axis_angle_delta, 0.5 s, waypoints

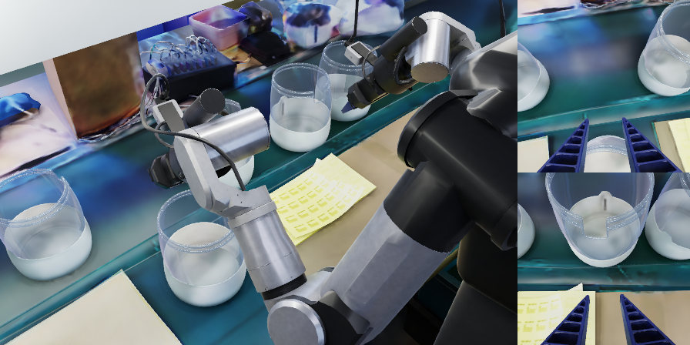R 461 -143 166, 65 2 -76, 4 -100 0, 35. L 473 323 209, 72 -8 -69, -11 -99 0, 40. Camera -168 632 835, 58 -46 -67, -62 -78 0

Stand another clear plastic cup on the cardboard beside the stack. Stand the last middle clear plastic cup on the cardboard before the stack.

right position: 9.6 -5.2 4.1; rotation: 0.04 -0.94 -0.35 6.0
left position: 9.8 -9.6 0.0; rotation: -0.06 -0.03 -1.00 7.6; gripper: 4.0
